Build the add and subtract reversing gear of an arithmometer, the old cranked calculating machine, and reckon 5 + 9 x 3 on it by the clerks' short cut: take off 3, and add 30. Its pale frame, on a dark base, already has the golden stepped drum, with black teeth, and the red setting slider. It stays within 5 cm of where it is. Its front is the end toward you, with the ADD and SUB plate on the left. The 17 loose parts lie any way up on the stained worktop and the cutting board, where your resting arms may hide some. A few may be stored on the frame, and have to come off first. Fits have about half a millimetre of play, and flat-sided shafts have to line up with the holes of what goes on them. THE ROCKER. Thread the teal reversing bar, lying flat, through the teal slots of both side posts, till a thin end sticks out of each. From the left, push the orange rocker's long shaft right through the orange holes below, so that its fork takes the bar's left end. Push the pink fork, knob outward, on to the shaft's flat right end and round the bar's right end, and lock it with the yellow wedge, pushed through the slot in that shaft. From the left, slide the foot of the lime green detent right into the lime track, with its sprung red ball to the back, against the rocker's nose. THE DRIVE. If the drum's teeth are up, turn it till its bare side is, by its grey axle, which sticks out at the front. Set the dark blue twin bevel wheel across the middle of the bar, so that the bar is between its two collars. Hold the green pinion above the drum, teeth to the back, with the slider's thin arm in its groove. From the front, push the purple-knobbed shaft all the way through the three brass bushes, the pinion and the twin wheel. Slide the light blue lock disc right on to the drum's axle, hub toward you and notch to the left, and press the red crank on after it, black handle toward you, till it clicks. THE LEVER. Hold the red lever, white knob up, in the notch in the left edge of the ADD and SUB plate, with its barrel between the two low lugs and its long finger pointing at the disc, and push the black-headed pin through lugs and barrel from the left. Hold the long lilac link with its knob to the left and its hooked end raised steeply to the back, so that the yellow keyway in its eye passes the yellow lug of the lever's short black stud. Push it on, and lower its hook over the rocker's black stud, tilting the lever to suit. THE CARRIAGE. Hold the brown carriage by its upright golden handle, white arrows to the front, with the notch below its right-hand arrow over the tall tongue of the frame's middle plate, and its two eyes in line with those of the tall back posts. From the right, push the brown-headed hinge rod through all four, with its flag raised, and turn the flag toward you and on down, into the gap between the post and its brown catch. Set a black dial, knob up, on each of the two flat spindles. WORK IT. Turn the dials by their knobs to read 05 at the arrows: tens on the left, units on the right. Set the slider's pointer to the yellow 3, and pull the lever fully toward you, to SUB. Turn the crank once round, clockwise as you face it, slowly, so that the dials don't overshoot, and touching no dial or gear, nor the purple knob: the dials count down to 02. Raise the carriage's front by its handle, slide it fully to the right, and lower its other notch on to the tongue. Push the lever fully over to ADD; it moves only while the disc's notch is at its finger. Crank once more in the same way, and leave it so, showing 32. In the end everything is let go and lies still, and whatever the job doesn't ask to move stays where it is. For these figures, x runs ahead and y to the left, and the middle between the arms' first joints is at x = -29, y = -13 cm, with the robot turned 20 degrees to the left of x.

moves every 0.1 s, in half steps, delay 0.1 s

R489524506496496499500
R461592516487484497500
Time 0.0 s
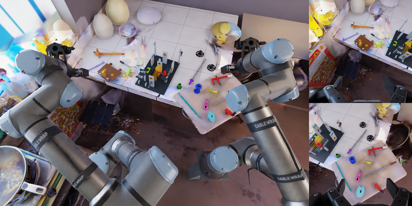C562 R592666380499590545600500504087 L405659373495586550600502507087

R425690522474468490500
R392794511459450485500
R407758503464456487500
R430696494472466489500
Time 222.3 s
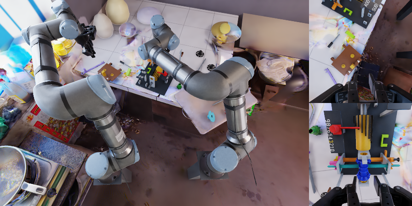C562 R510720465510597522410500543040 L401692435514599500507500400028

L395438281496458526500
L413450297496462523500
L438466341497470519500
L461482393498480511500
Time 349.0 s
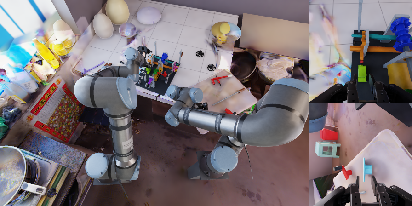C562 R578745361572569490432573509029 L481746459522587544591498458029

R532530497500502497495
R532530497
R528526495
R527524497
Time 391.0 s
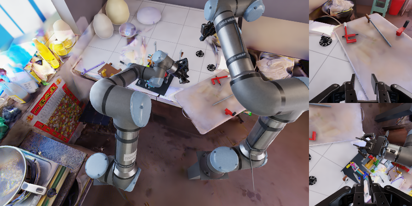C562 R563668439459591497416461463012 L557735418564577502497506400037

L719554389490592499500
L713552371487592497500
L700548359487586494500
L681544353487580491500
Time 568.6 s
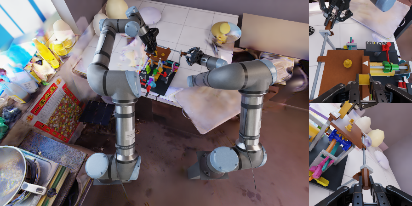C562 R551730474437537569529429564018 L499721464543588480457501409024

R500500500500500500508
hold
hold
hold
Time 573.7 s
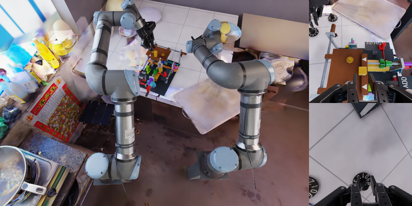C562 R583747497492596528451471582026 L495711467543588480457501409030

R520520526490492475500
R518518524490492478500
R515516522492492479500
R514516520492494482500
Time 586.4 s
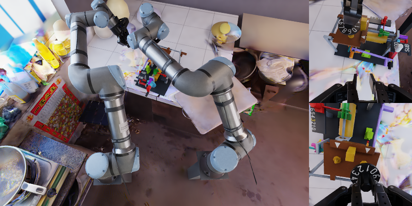C562 R493711479507596525403501524023 L454711477546588490477501403030

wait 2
R503512500
R501520501
R500518500
R500522500
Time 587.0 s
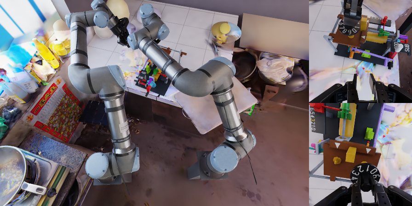C562 R494713479507597525403501525023 L454711477546588490477501403030

R500524500
R500524500
R500524500499498501490
R500524500
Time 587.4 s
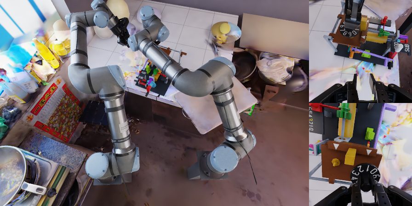C562 R494715479507597525403501525023 L454711477546588490477501403030

R499522499
R499518499
R499516499
R499516499
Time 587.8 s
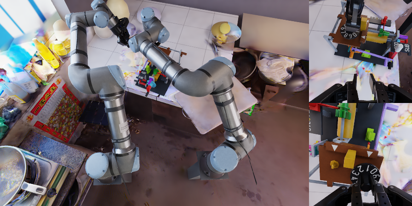C562 R494718479507597525403500524023 L454711477546588490477501403030

R500514500
R500514500
R500512500
R500512500
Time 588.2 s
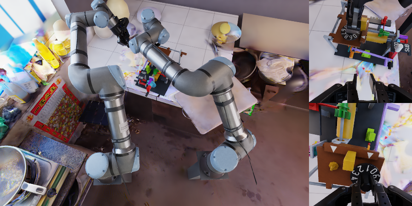C562 R494720479506597525403500524023 L454711477546588490477501403030

R497510500
R497510500
R497510500
R499508499
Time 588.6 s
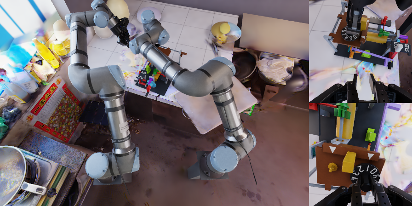C562 R494721479506597525403500524023 L454711477546588490477501403030

R499508499
R500508500
R500508500
R500508500
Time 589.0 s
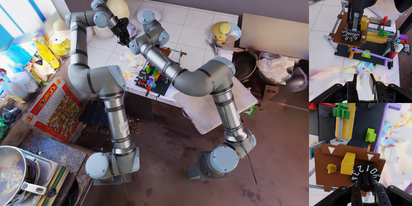C562 R494722479506597525403500524023 L454711477546588490477501403030

R500508500
R500508500
R500508500
R500508500
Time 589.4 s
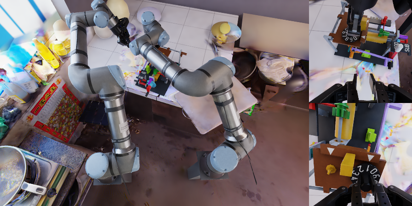C562 R494723479506597525403500524023 L454711477546588490477501403030

R500506500
R500504500
hold
hold
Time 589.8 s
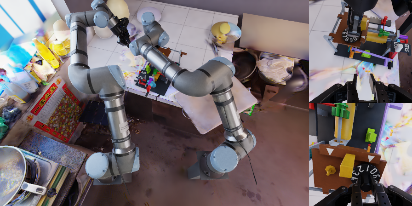C562 R494724479506597525403500524023 L454711477546588490477501403030

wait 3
R500502500500486500490
R500502500500470500490
R499502499500458500490
R499500499500448500490
R499500499500444500490
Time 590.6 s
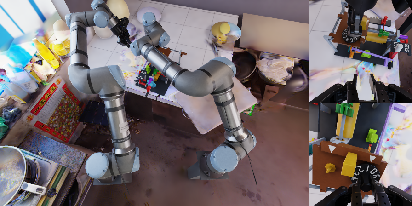C562 R494724479504597525401500514023 L454711477546588490477501403030

R499500499500442500490
R499500499500440500490
R499500499500440500490
R499500499500440500490
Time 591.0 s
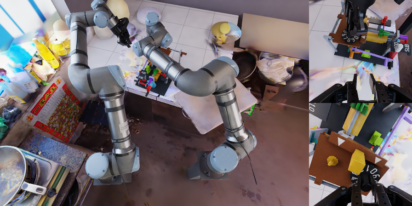C562 R493724479498597526400500490023 L454711477546588490477501403030

R499500499500440500490
R499500499500454500490
R500500497500468500490
R501500499500482500490
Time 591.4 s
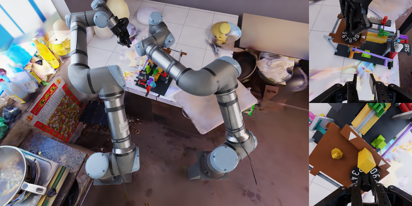C562 R493724479492597524405500467023 L454711477546588490477501403030

R501500499500490500490
hold
hold
hold
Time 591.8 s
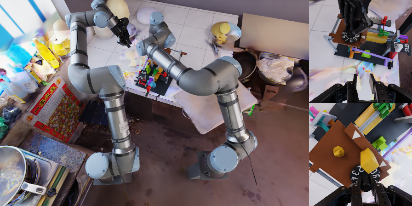C562 R493724479490597524408500462023 L454711477546588490477501403030

hold
R500500500500502500490
R500500500500504500490
R500500500500504500514
R500500500500504500509
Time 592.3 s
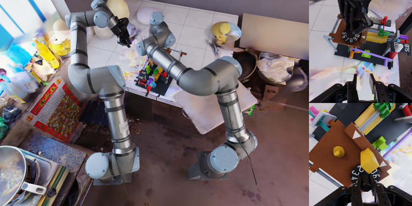C562 R493724479490597524407500462023 L454711477546588490477501403030

R500500500500504500509
R500500500500502500509
R500500500500502500508
hold
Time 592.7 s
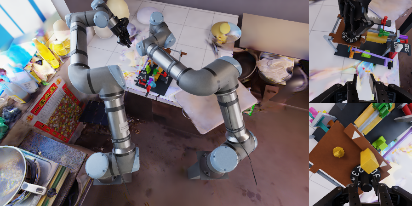C562 R493724479491597524407500463034 L454711477546588490477501403030

hold
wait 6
R501488499
R502476494
R504464493
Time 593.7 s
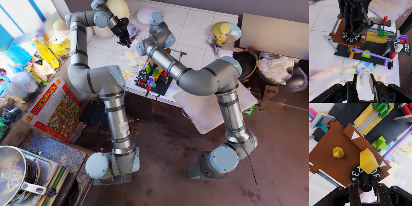C562 R493724478491597524407500464031 L454711477546588490477501403030

R504456490
R504450490
R505448488
R505448488
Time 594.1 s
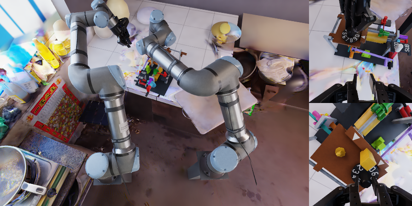C562 R494721478491597524407500464031 L454711477546588490477501403030

R505450488
R504460493
R502472494
R503480497
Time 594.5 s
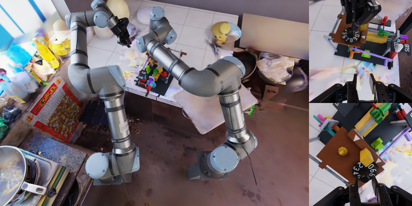C562 R494715476491597524407500464031 L454711477546588490477501403030

R501488499
R501490499
R500492500
R500494500
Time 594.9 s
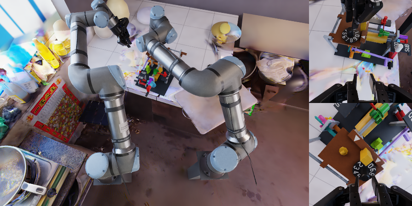C562 R494714476491597524407500464031 L454711477546588490477501403030

R500496500
hold
hold
R510500501499498499500
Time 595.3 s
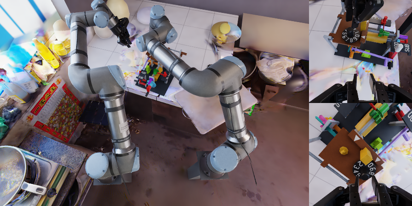C562 R494713476491597524407500464031 L454711477546588490477501403030

R539498505500492497500
R581496511498486493500
R631494515498478490500
R681494513496470486500
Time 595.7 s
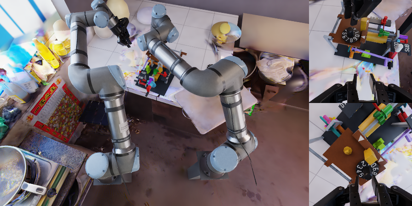C562 R497713476491597524407501462031 L454711477546588490477501403030

R719492510496462483500
R748492501495456482500
R762490491495454482500
R705494489495464488500
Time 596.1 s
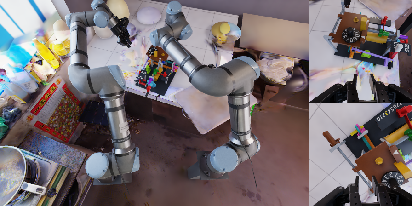C562 R522711478494597522415506449031 L454711477546588490477501403030

R701494481495464488500
R691496474494464489500
R686496468494466489500
R669498466492468491500
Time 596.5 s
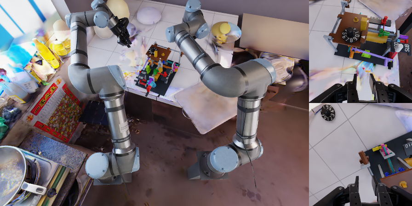C562 R548710476496598519424510436031 L454711477546588490477501403030

R631498469495476493500
R588500479496484496500
R552502487497490497500
R528504493499494499500
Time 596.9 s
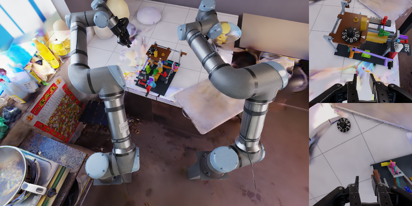C562 R565709473497599517432511428031 L454711477546588490477501403030

R512504495
R507504495
R504504498
R501504499
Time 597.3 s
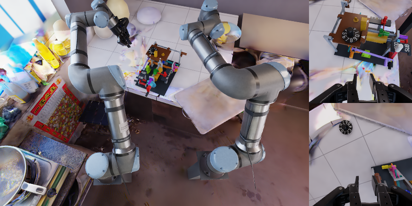C562 R567709472498599516433511426031 L454711477546588490477501403030

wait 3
R504504501
R513514503499494499500
R530532505497484497500
R551554508495474493500
R571578510492462491500
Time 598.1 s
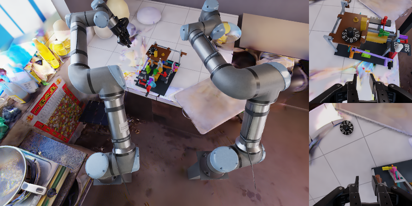C562 R569711472497599516435511424031 L454711477546588490477501403030

R590598510491454489500
R605612508488446489500
R618624503488440489500
R625632498487436491500
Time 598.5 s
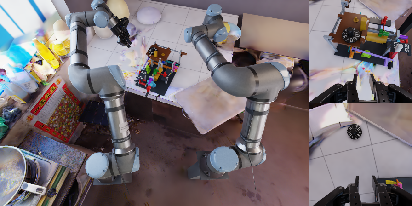C562 R579721473499599512450510414031 L454711477546588490477501403030

R630636492485434492500
R628636488487434494500
R624630484486436495500
R614622480487442497500
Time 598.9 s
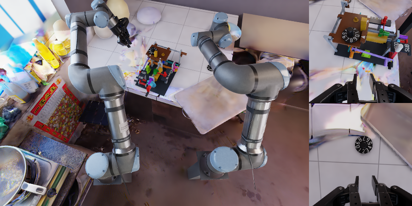C562 R594736473500600507476507403031 L454711477546588490477501403030

R601608480489448498500
R582590479490458499500
R560568484493468499500
R539546489494480500500
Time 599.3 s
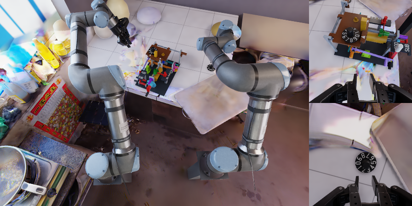C562 R606749471500600502498502400031 L454711477546588490477501403030

R522528493497488500500
R511516497497494500500
R505510497
R503506500
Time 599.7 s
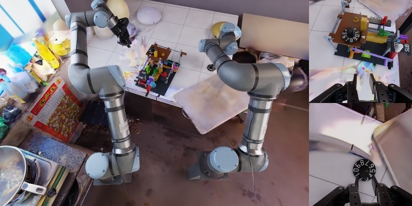C562 R610753470500600501504501400031 L454711477546588490477501403030

R501506499
hold
hold
hold
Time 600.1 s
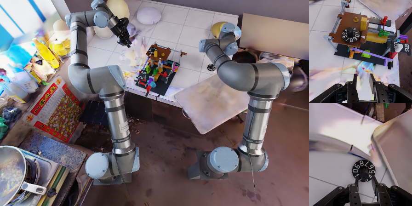C562 R610754469500600500505500400031 L454711477546588490477501403030

hold
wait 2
R500510500500500500512
R499522501501500499512
R499534501501500499512
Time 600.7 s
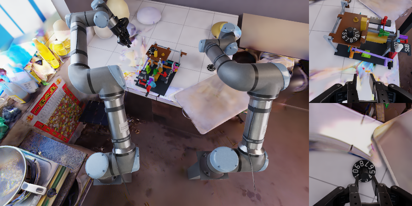C562 R610754469500600500505500400031 L454711477546588490477501403030

R500542500501502499512
R499546499500500500506
R499544499
R499540499
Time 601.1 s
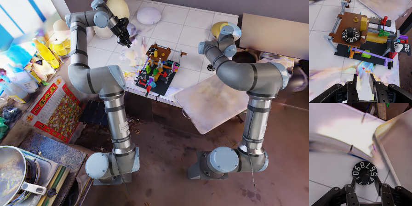C562 R610758470500600501505500400043 L454711477546588490477501403030

R499536499
R499534499
R500530497
R500522497
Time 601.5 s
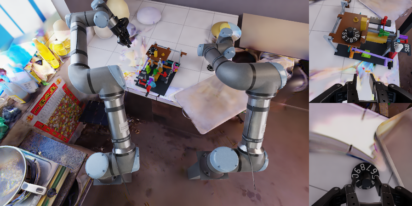C562 R610762470500600500505500400043 L454711477546588490477501403030

R500514497
R500508497500500500460
R499506499500500500460
R500504500500500500460
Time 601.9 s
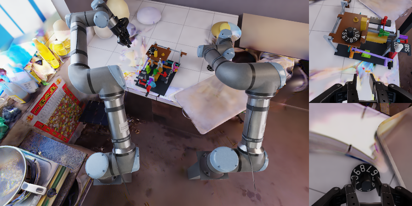C562 R610764470500600500505500400043 L454711477546588490477501403030

hold
R500500500500500500465
R500500500500500500476
R500500500500500500476
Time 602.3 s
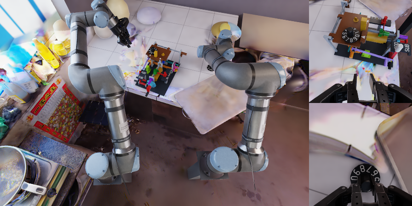C562 R610765470500600500505500400023 L454711477546588490477501403030

R500498500500500500477
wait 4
R500488500
R500476500
R500470500
R500458503
R500452503
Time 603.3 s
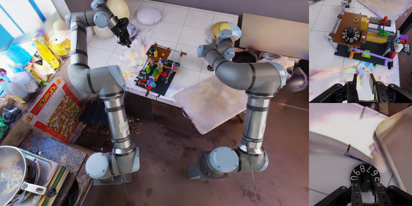C562 R610764469500600500505500400023 L454711477546588490477501403030

R500454503
R500464503
R500474503
R500482503
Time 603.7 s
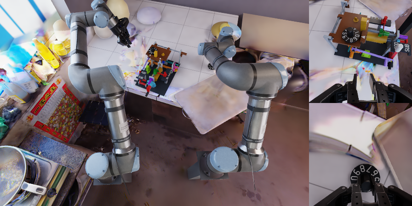C562 R610760469500600500505500400023 L454711477546588490477501403030

R500488503
R500490503
R500494503
hold
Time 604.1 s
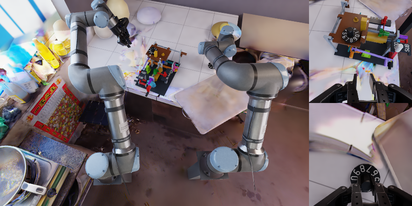C562 R610757469500600500505500400023 L454711477546588490477501403030

hold
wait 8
R441454501500488500490
R315348488500460500490
R315348488500460500490
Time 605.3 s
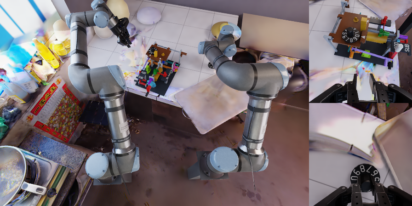C562 R608756470500600500506500400023 L454711477546588490477501403030

R344362490500466500490
R279306459500450500490
R328346462500460500490
R307328446500454500490
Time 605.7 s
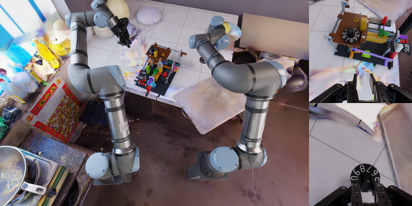C562 R586738468500600500523500403023 L454711477546588490477501403030

R360372456501466501490
R406410467501476501490
R446446479501486501490
R472470489501494499490
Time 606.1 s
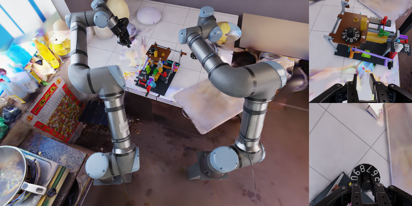C562 R568722463500600500538500407023 L454711477546588490477501403030

R486482495
R491488498
R496492499
R500496500
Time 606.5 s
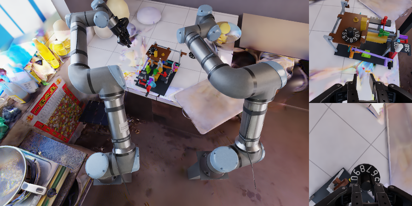C562 R565719462500600500539500408023 L454711477546588490477501403030

hold
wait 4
R479498508500494503490
R418490526499480501490
R335478544499460501490
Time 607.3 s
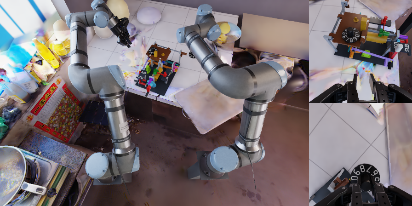C562 R565718462501600501539500408023 L454711477546588490477501403030

R252470550500440500490
R283474540500448500490
R251472530500440500490
R253476516500442500490
